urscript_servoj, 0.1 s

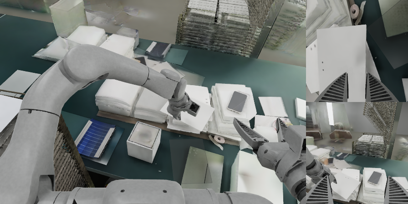R joints -134 -11 136 -168 140 -68 -5, 275 -333 479, 95 0 -33, 0 -100 1, 119. L joints -29 -3 123 -90 -55 37 -24, 546 -169 179, 36 -23 -91, -76 50 -42, 38. Camera -109 -4 982, 67 -3 -74, -1 -100 3
servoj([-2.3371, -0.1897, 2.3787, -2.9346, 2.4467, -1.1844, -0.0959]) # right
rq_move(2) # right
servoj([-0.5136, -0.0496, 2.1551, -1.5667, -0.9631, 0.6424, -0.4275]) # left
rq_move(173) # left

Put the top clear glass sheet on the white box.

servoj([-0.4634, -0.0625, 2.1802, -1.5437, -0.9480, 0.6308, -0.3934]) # left
rq_move(174) # left
